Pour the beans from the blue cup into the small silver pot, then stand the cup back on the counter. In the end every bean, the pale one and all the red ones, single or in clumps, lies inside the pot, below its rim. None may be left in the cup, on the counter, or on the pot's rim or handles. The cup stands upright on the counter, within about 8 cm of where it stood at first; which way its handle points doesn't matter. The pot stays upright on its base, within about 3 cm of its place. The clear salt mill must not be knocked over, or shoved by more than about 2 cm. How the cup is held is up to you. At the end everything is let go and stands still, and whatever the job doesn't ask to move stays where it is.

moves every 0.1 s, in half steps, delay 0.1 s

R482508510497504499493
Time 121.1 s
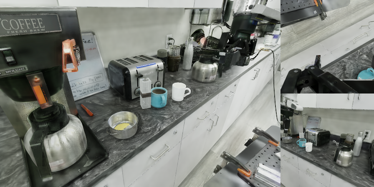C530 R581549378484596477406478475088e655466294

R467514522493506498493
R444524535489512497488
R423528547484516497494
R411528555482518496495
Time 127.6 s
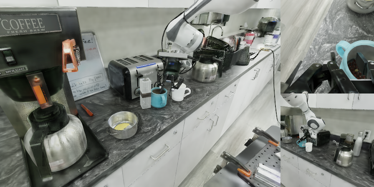C530 R526590401467568434412503547042e608479364

R501516496508498504500
R501516496508498504460
R501516497508498504460
R501512496507500502461
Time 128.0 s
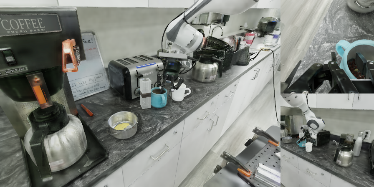C530 R526591401467569435412502547029e608479364

R501506496505500503471
R501500497503500501480
R504498499502500499486
R504498499502500499486
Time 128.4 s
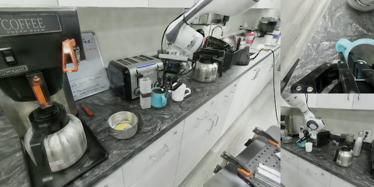C530 R525592401467570436412500547014e608478363

R504498499500500500486
R504498499
R504498499
R504498499
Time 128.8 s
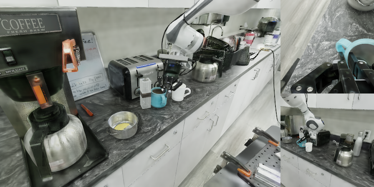C530 R526592401467570437412500547014e608478363

R504498499
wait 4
R506486494
R513474487502500499490
R527452461508496504490
R539432439515492506490
R538424424527488512490
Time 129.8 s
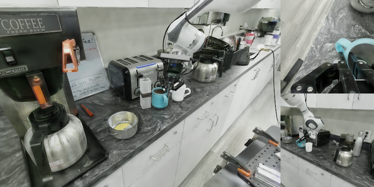C530 R528589397467570437411499545013e611474358

R532426413537484515490
R524442427534486514490
R511454427539484515490
R503464434544484517490
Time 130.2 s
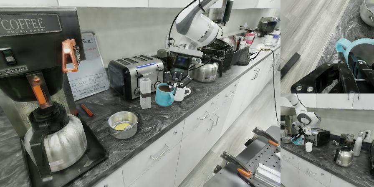C530 R532581386467577445408487538013e618466344

R486472439548480518490
R475472439551480519490
R461474448553480518490
R453474455553480518490
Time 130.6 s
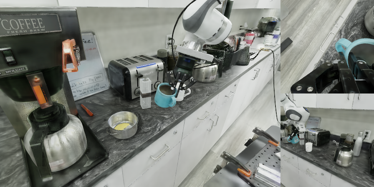C530 R530580377465585461407473523013e625462332

R444476464554480516490
R435478471553478514490
R427480478553478514490
R421484484554478511490
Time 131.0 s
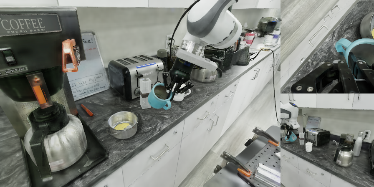C530 R522579372463591480407463506013e627460324

R415486491555478507490
R409486493554478505490
R399488496552482504490
R393492496548482505490
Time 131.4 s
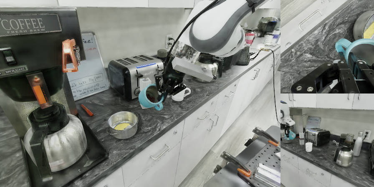C530 R513579370463593502408464484013e625461322

R396496497543484502490
R397496501537486502490
R394492506536486501490
R391488509535486499490
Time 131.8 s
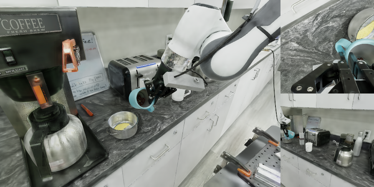C530 R505580368464591520410472467013e620462326

R404484509525490500490
R411484511524492496490
R417484509525490492490
R422482507525490492490
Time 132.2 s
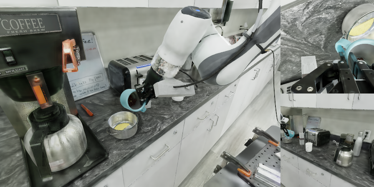C530 R497581369465589530412480457013e615463330

R430482506519494494490
R435482507518494492490
R440482510518492490490
R440482510518490490490
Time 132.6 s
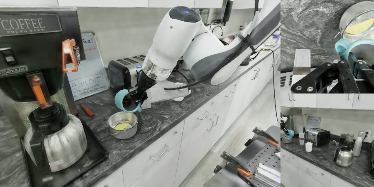C530 R493580368469588536413490451013e612465332

R443482506516490490490
R446482508515488489490
R448482507514486485490
R449482506512486485490
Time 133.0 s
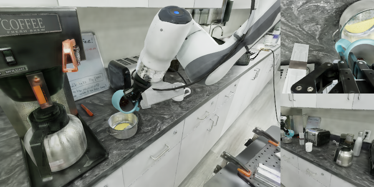C530 R491580368473588540415498447013e609466333

R451480506511488488490
R457482504506492492490
R461484503505494496490
R463484502
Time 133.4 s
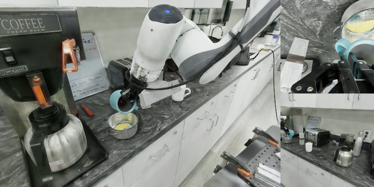C530 R489579369476587542417505444013e607467334

R465486501
R465484501
R466484501
R473488503
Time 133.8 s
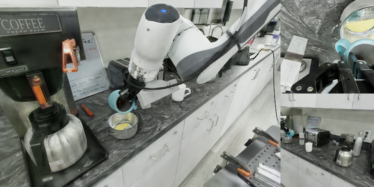C530 R487579368476587543418506443013e606467334

R484492503
R493496504
hold
hold
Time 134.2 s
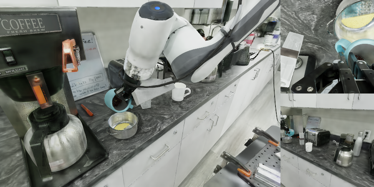C530 R484578369476587543418505443013e605468335

R504498501
R504498501
R504498501
R504500501
R504500501
R504500501
R504500501
R504500501
R504500501
R504500501
R504500501
R504500501
R504498501
R504498501
R503498501
R502496499
R502496499
hold
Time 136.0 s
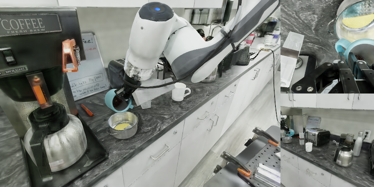C530 R484578369476587543418506442013e605468335

hold
hold
hold
hold
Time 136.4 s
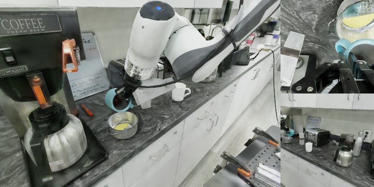C530 R485577369476587543418506443013e605468335

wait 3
R496504501506500504490
R494508502512500511490
R491514503523500518490
R489522499529500524490
R488524496534500527490
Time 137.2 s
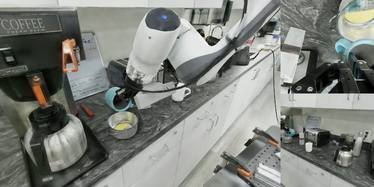C530 R484578371470580553417506444013e605468334

R487526492534500527490
R487524494532500525490
R489520497530502521490
R489516499530502520490
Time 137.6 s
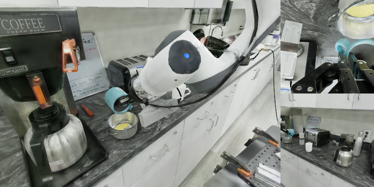C530 R484581370460565565417504444013e603468332

R489512499527502516490
R491512497527502516490
R492510496524502515490
R494510496524502515490
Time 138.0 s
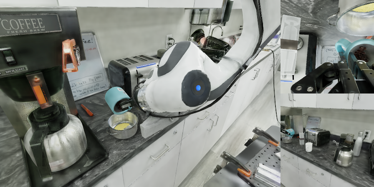C530 R484581370455552573416504445013e601469331

R494510494524500515490
R496510493526500515490
R495512491526500515490
R495512491526500515490
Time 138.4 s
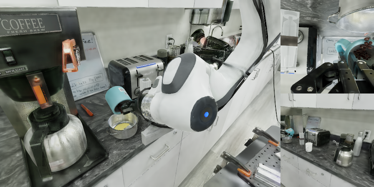C530 R485581370451539578416504446013e599471330

R494512489526500515490
R495512491521502512490
R496514493518502509490
R494514496512500504490
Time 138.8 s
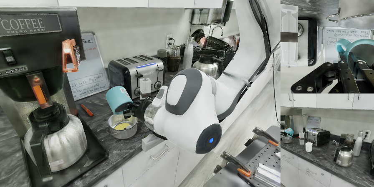C530 R485581369449527582416503446013e595472329

R493512498507500502490
R493512498
R494510500
R495510497
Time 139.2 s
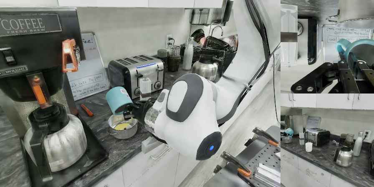C530 R485581369449525582416503446013e594473329

R495510497
R493510498
R493506498
R492502501
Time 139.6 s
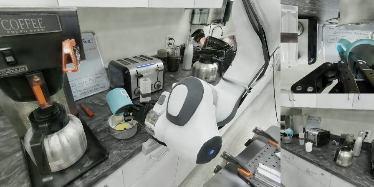C530 R485583368449524582416504446013e593474329

R492498503
R496498501
hold
hold
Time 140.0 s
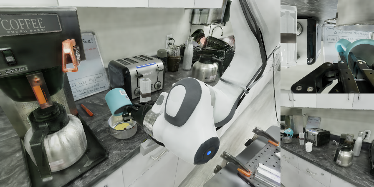C530 R484582368449524583416504447013e592474329

hold
R505498496492502496490
R511496494485504494490
R522492490469506489490
R534484487455508486490
R544472487449510486490
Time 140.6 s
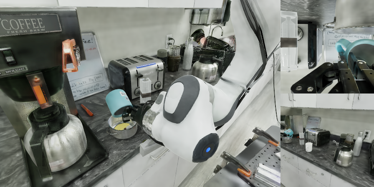C530 R485585367452534581414500449013e595473329

R553460489447510486490
R561462486447508488490
R570468483446508489490
R579474484446508491490
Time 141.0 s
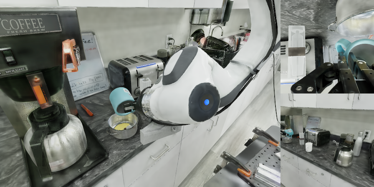C530 R490581366460557571410492456013e605467328

R582478485446508491490
R583478491447510492490
R584480493447510494490
R583480495449510498490
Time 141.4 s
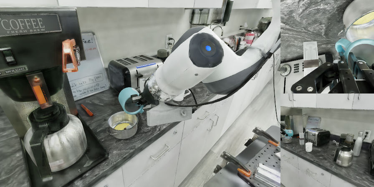C530 R499581365468577555407486467013e614464327

R583482497448510501490
R583482502448512503490
R582482506451512504490
R578484512451512504490
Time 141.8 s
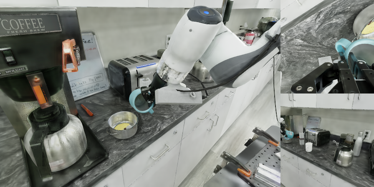C530 R509581366474591533404480480013e622461325

R576486513453512505490
R570488514453514505490
R569492517453514505490
R566494520451516504490
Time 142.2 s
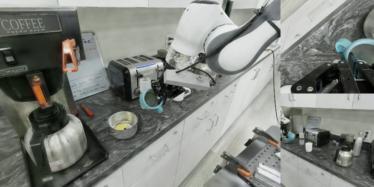C530 R518582370476596511403476495013e627460324

R563494523451516504490
R556494528450516502490
R546492531448516503490
R534492537449518504490
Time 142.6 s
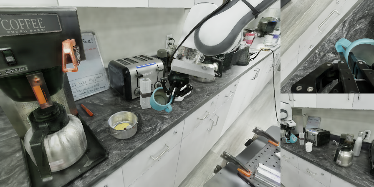C530 R529584375477597489403478510013e628460327

R523496545449520504490
R516504554448520503490
R510510560448520501490
R501514567448520501490
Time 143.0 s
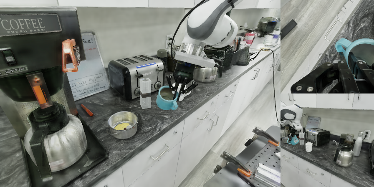C530 R534584380474591467405482526013e625462333

R496516571448520501490
R488518571450520502490
R482516567456518500490
R479514558463516502490
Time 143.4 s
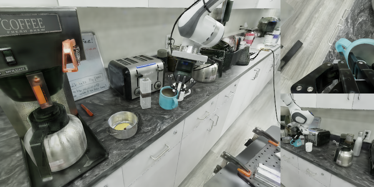C530 R536587389471581449408492539013e615466342

R477512546469512502490
R479508537476510504490
R480504530480508504490
R482500527482508504490
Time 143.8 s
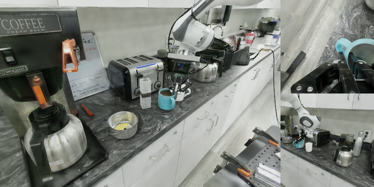C530 R534591394470575441410498544013e608471349

R485496524485508505490
R486498522489506504490
R489500518491506505490
R491500516493506504490
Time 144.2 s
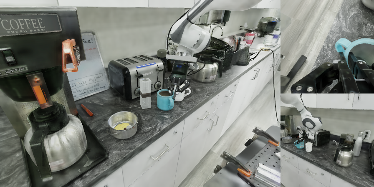C530 R533592395469572438411500545013e605474353

R492500513495504504490
R493500511495504504490
R495500510495504504490
R494500508495504504490
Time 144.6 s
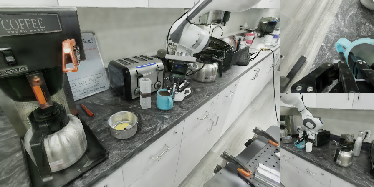C530 R533592396469572438411500545013e605474353

R496500508495504504490
R496500508497504503490
R497500505
R497502503
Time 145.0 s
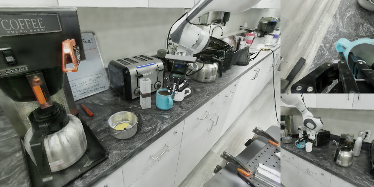C530 R533592397467571437412500547013e604475354

hold
hold
hold
hold
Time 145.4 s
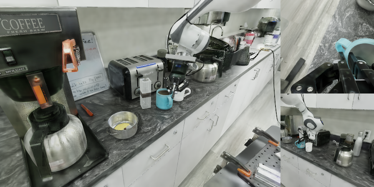C530 R532592397466570437412500547013e604475354

R500502500500500500529
R500502500500500500529
R500502500500500500529
R500500500500500500520
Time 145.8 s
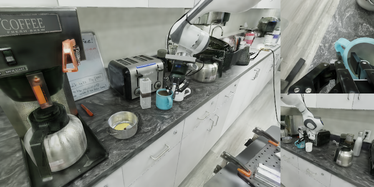C530 R532592397467570437412500547031e604475355

R501496502500500500510
R501494502
R501494502
R502496499
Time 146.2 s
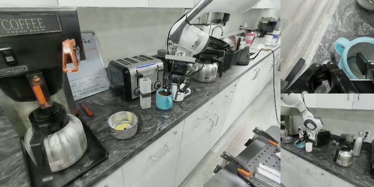C530 R532592397467570437412500547042e604475355

R502496499
R501496497
R501496497
R501496497
R501496497
R504484501
R505470503
R510438511
R517410520
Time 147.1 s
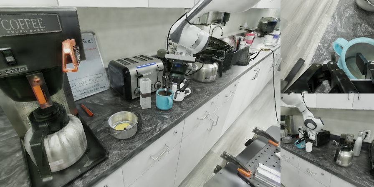C530 R532590398466570437411499546042e605475354

R525392530
R531384536
R529404530501502496540
R527428525500502494540
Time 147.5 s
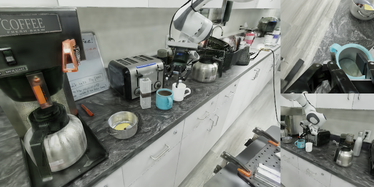C530 R534574403465569437411497546044e609472353

R521462512500502494540
R514486504499500492535
R510498499499500492526
R508502497499500492516
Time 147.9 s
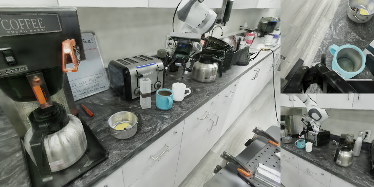C530 R536569405464569437412497547081e612471352

R508500497499500492507
R508500497499500492500
R506500498500500494500
hold
